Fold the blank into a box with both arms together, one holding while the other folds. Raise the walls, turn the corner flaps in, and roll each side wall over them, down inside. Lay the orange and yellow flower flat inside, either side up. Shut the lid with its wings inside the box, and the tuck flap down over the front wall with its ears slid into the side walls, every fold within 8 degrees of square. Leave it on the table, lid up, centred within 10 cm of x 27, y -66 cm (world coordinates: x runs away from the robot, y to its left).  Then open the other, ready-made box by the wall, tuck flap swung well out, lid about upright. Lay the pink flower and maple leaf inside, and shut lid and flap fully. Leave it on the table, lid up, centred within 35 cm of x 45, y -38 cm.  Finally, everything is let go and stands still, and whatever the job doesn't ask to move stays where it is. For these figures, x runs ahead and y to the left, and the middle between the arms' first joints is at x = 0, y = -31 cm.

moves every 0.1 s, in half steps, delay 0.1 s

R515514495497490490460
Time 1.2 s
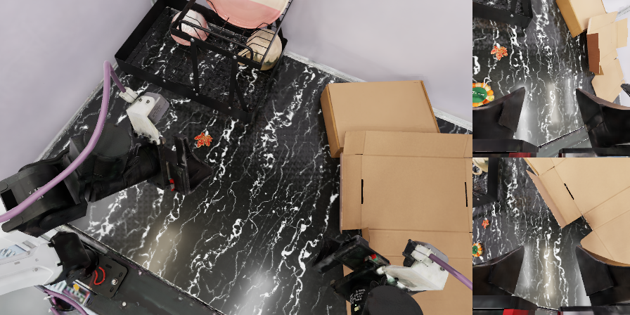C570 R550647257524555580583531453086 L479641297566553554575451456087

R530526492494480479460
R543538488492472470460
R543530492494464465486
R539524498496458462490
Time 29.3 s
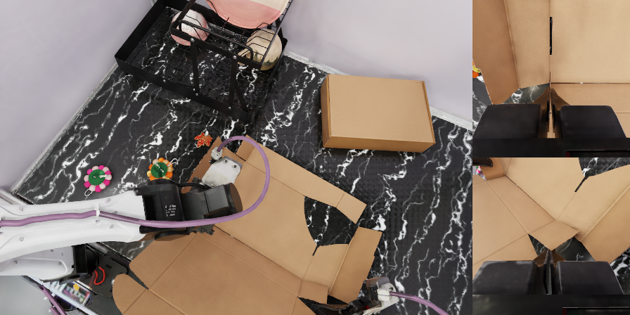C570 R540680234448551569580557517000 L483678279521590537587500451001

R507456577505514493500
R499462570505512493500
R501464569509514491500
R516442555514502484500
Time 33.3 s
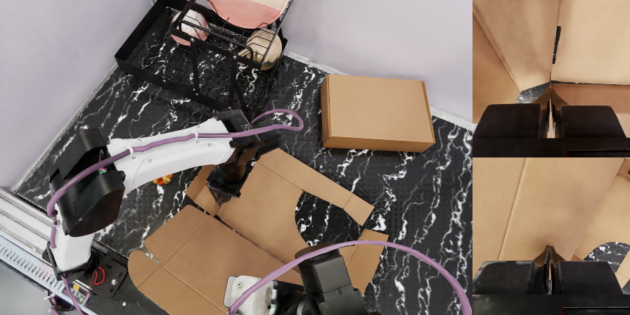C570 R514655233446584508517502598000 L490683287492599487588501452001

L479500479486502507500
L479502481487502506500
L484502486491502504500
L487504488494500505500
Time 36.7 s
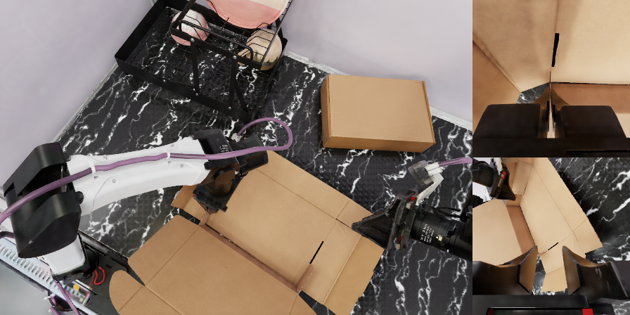C570 R563661272430551550569565531042 L485681283499600500587501451001

R545558505490526534500 L504500498
R543558501492526533500 L501502493
R539556498494524532500 L499502494
R523542497494516528500 L499502494
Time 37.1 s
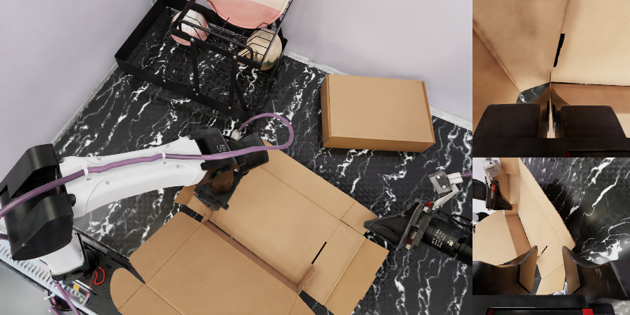C570 R571668273432545557565573521042 L485681284500600502587501451001

R517536498496514524500 L499502494
R510530497496512522500 L500502496
R511530495497512521500 L500502496
R512532492496510522500 L500502496
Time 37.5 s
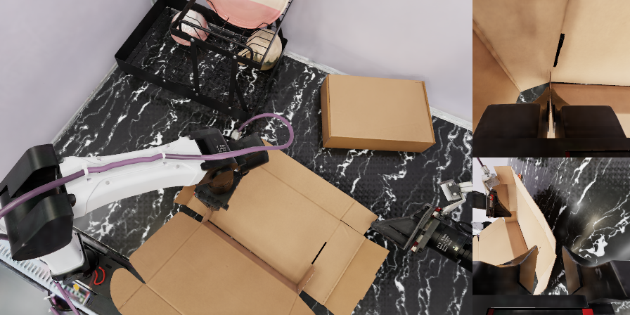C570 R576672273434541563562577515042 L485681284500600502587501451001

R507530492495508521500
R501528493495506521500
R499522494496506518500
R499522494496506518500
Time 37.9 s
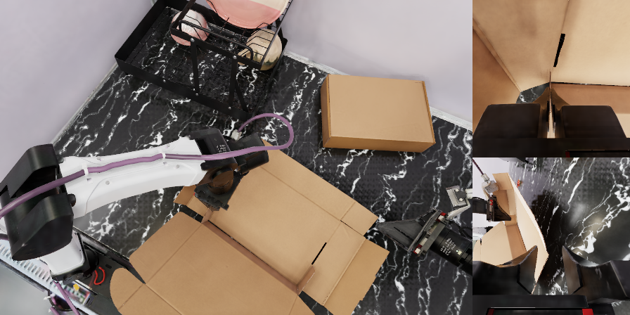C570 R580675273435538566559580512042 L486681284500600502587501451001

R501522493496508518500
R496522493496506518500
R491520491496504518500
R487516493495502516500
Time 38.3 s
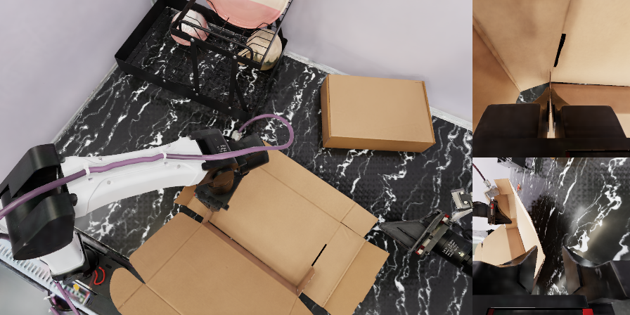C570 R582676273437537568558581510042 L486681283500600500587500451001

R485514492494500514500
R483514493494500514500
R484514490496500513500
R485514492495500512500
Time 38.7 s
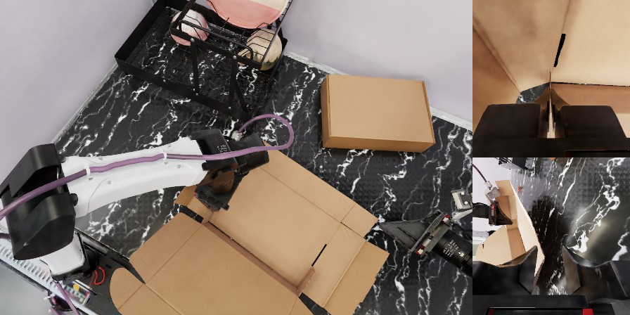C570 R582677273436535568556583510042 L486681283500600500587500451001

R487508493496500509500
R495502498
R497496499
hold
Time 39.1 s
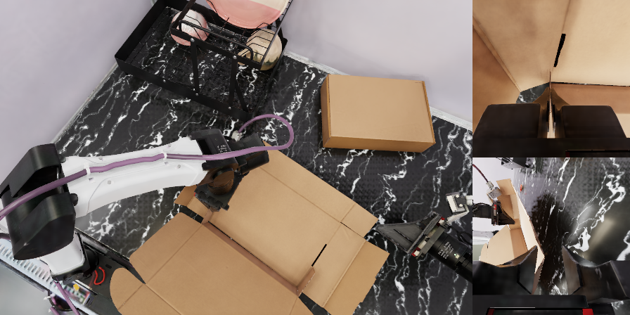C570 R581678272435534568553585508042 L486681283500600500587500451001

hold
hold
R496496497508500494500
R495492494516502487500
R494488492522504482500
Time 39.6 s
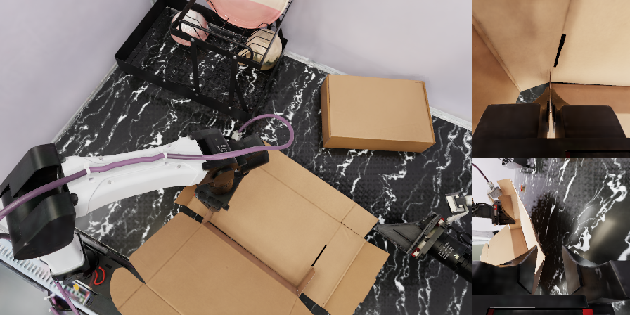C570 R580679272435533568552585508042 L486681283500600500587500451001

R500472496530506474500
R502460517530506474500
R497462530524504477500
R492470538518502482500
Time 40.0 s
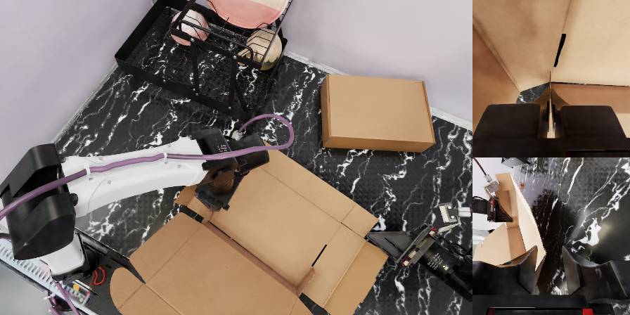C570 R576679269438532571556582512042 L486681283500600500587500451001

R494480532512502487500
R488482530510500488500
R491480527508500489500
R491478527510500488500
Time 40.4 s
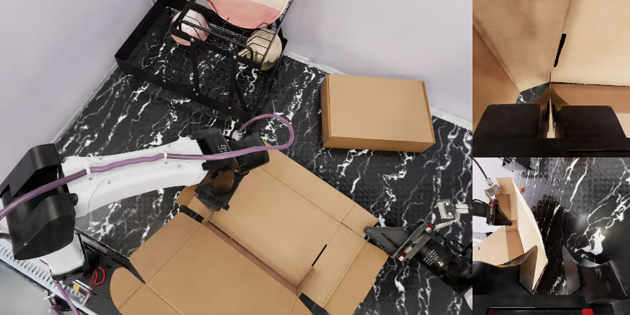C570 R574679272439531573557581514042 L486681283500600500587500451001

R490478525510500488500
R490478525507502487500
R490478525507502487500
R494478523507502487500
